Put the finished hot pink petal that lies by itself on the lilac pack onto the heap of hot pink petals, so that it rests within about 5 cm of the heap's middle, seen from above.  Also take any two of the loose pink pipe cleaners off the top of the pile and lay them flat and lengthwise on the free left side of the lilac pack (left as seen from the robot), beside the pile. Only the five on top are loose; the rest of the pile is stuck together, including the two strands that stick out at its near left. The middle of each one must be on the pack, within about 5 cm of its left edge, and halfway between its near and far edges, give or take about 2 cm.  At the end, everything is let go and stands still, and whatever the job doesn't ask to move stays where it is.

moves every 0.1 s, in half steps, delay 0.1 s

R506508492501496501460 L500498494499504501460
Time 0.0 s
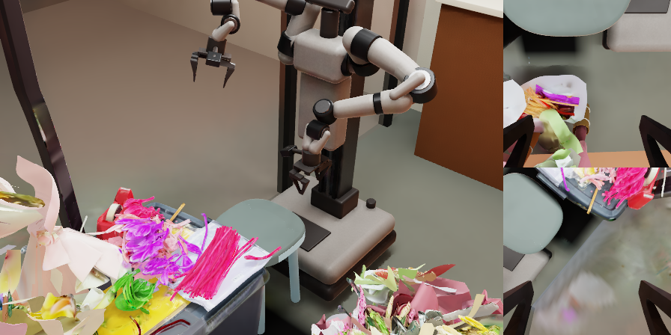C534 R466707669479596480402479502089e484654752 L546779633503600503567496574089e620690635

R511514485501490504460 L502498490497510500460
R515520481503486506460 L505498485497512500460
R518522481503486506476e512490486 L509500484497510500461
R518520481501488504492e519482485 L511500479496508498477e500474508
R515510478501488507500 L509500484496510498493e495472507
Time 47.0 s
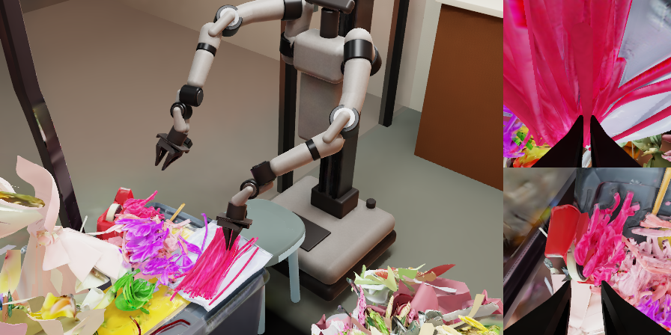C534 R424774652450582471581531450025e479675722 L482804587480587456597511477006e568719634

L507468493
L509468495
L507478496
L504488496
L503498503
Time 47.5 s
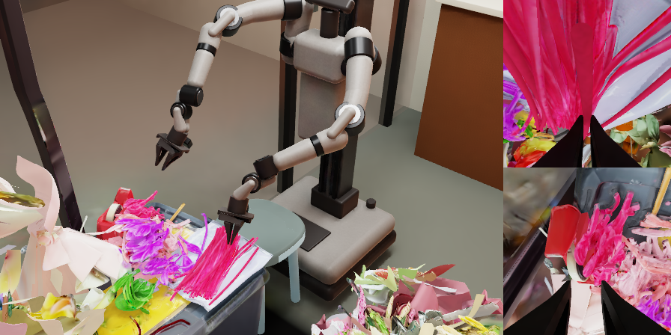C534 R424774652450582471581531450025e479675722 L483798586480587455597511477006e571716632

L501498504
L501500504
L503500503
hold
hold
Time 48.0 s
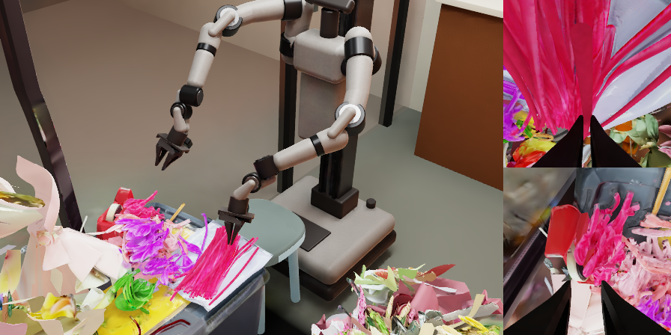C534 R424774652450582471581531450025e479675722 L483798586480587455597511478006e572716632

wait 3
L509502492500502497495
L515504484497506494495
L518502475495508497495
L524502467493508495495
L529506469495506494495
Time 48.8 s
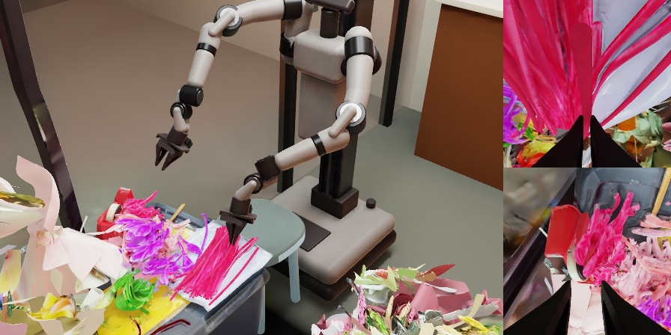C534 R424774652450582471581531450025e479675722 L485798585480588456596508473006e572715631

L524504470493506495495
L523504471493508495495
L518504475495506497495
L520504474495506497495
L520508477495508494495
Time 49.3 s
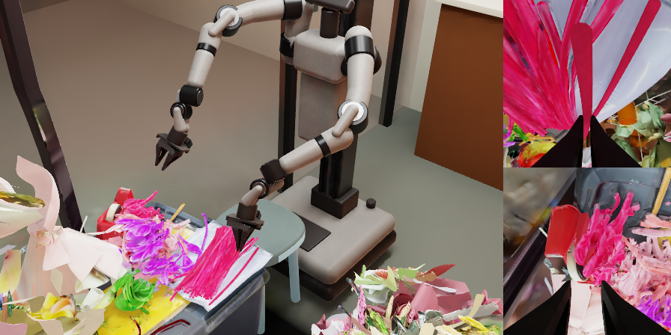C534 R424774652450582471581531450025e479675722 L490799579481587454594503467006e573714631

L523508474495506494495
L518506475495506497495
L512506481496506498495
L517506480496506496495
L515506484496504496495
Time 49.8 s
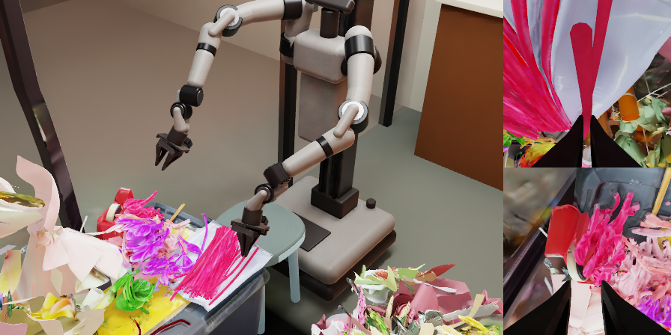C534 R424774652450582471581531450025e479675722 L494801575481586452592498461006e573713631

L511504485496504498495
L509504486
L509508489
L508510490
L505512493
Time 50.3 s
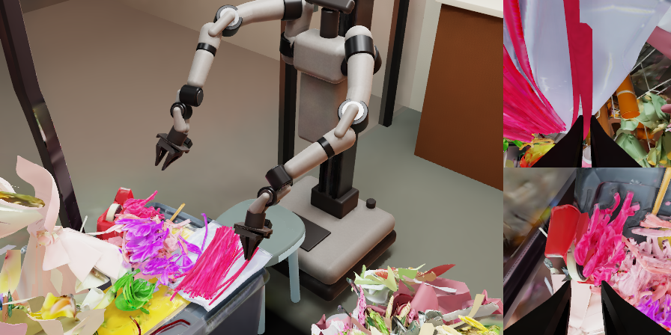C534 R424774652450582471581531450025e479675722 L496802573482585451591496459006e573713631

L503512495
L500514497
L500514497
L502512496
L502512496
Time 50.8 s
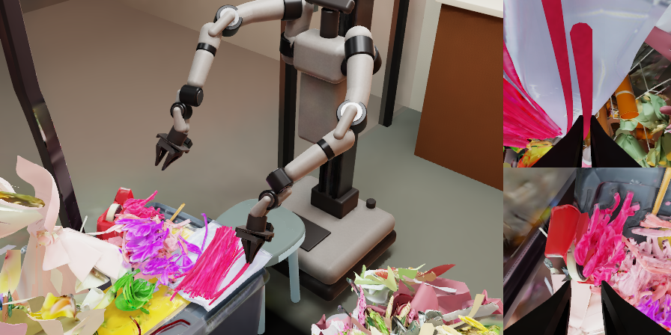C534 R424774652450582471581531450025e479675722 L497804572482585450591496459006e572714631

L502510496
L502512496
L500512494
L500510494
L500506497
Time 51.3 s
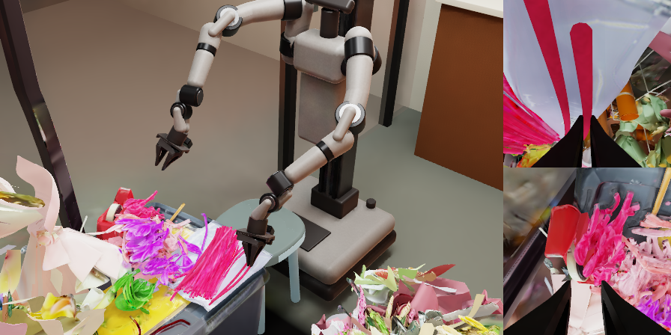C534 R424774652450582471581531450025e479675722 L498806571482585450591496459006e572715632

L499504499
hold
hold
hold
hold
hold
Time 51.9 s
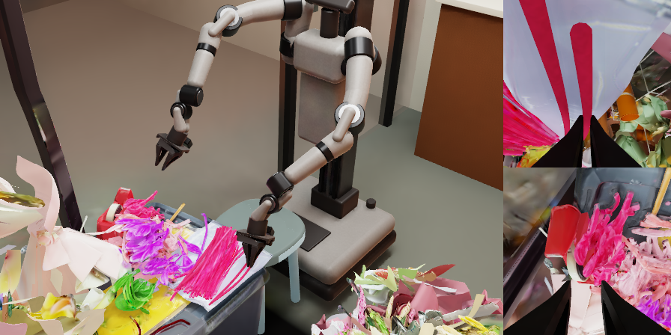C534 R424774652450582471581531450025e479675722 L498807571482585450591496459006e571716632

hold
hold
L500500500499502499515
L500500500500502500515
L501500501500500500512
hold
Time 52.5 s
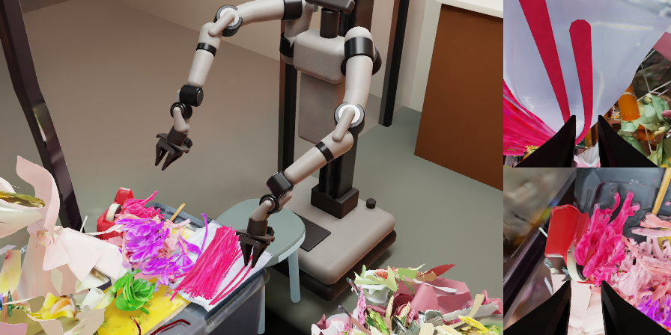C534 R424774652450582471581531450025e479675722 L498807571481585450591496459019e571716632

hold
hold
hold
L500488500
L500476500
L499470501
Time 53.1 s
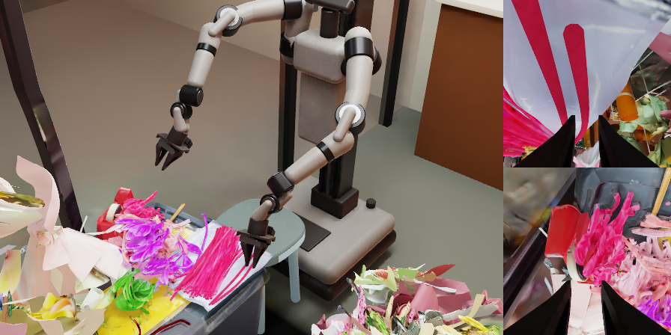C534 R424774652450582471581531450025e479675722 L498807571482585451591495459019e572716632

L497464497
L499476499
L504480507
L506480516504502499500
L506472513
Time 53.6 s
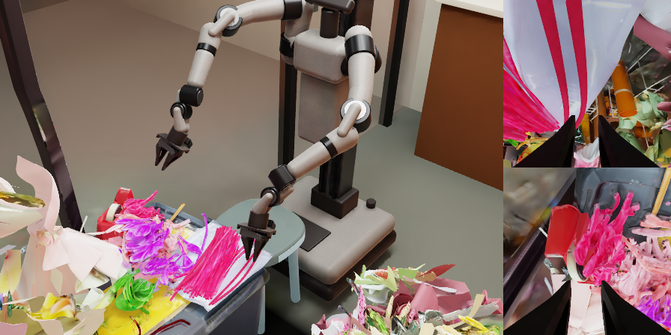C534 R424774652450582471581531450025e479675722 L499800572482585451591496459019e576712630

L508468509500504500500
L509472513
L508476512503502500500
L508476512
L511476515503502500500
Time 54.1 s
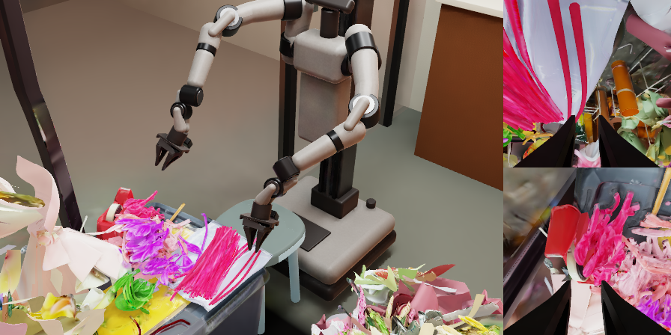C534 R424774652450582471581531450025e479675722 L501794575481586453590497457019e581707628

L510478520
L512476516501502499500
L509476516503504500500
L509476516
L510478518503502500500
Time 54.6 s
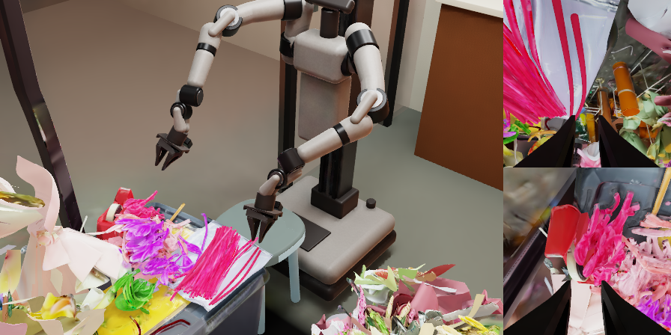C534 R424774652450582471581531450025e479675722 L503789579480587455589498455019e586702628

L512480519503502500500
L510476518503504500500
L512476516
L510476518503502500500
L510478520504504499500
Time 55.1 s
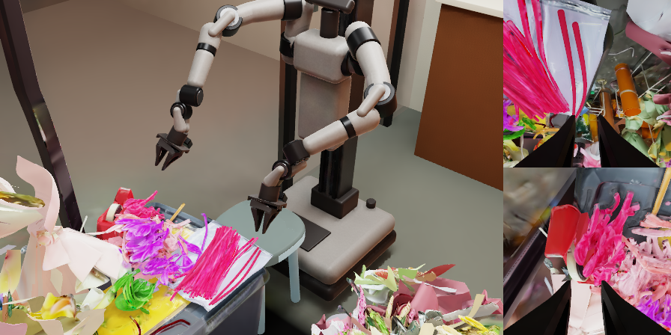C534 R424774652450582471581531450025e479675722 L506783584478588457588499453019e591697628

L512478519
L512478519
L506488513
L501496504
hold
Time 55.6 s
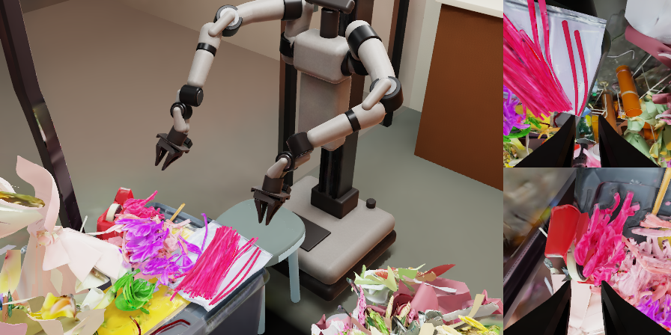C534 R424774652450582471581531450025e479675722 L508779587478589459587499452019e595694628

hold
hold
hold
hold
hold
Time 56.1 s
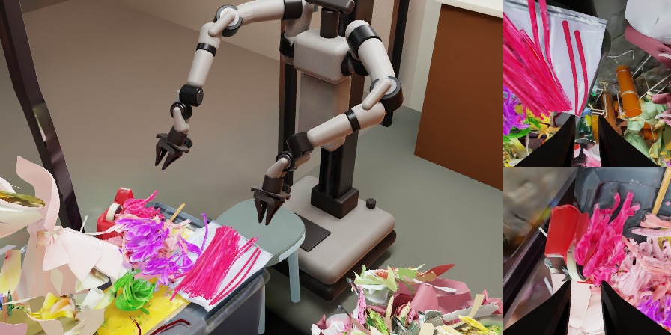C534 R424774652450582471581531450025e479675722 L508779587478589459588499452019e595694628

hold
hold
hold
hold
hold
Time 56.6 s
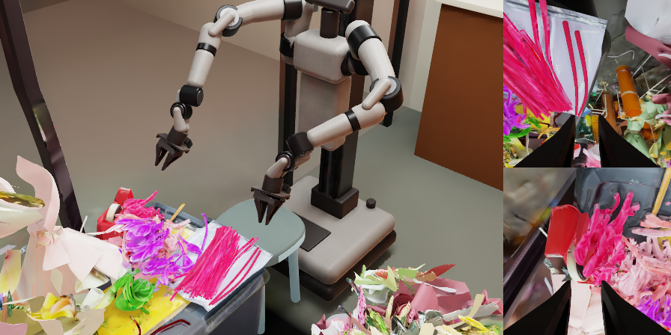C534 R424774652450582471581531450025e479675722 L508779588478589459588499452019e595694628

hold
hold
hold
hold
hold
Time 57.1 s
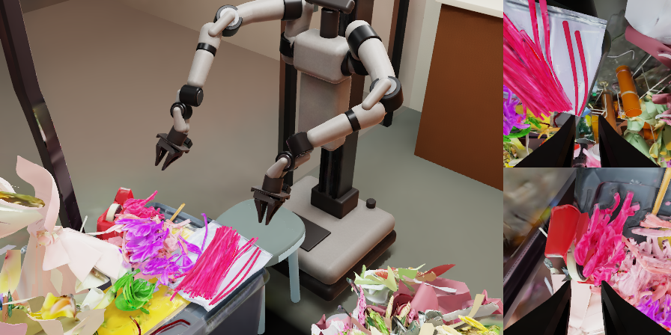C534 R424774652450582471581531450025e479675722 L508779588478589459588499452019e595694628

done
